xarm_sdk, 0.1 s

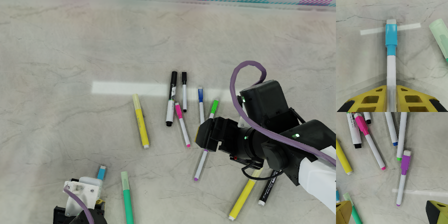R 327 -98 95, 20 42 -89, -17 -87 -45, 74. L 206 169 13, 61 -9 -79, -15 -99 0, 8. Camera 149 3 755, 35 1 -94, 4 -100 0
right.set_servo_cartesian([327.1, -98.2, 94.7, -152.8, -5.8, -14.1])
right.set_gripper_position(680)
left.set_servo_cartesian([206.1, 168.7, 13.0, -179.8, -38.0, -8.7])
left.set_gripper_position(76)

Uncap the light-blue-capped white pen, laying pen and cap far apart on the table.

right.set_servo_cartesian([324.7, -79.8, 95.7, -151.6, -0.1, -13.7])
right.set_gripper_position(326)
left.set_servo_cartesian([202.7, 167.8, 32.4, -179.5, -36.6, -9.4])
left.set_gripper_position(0)
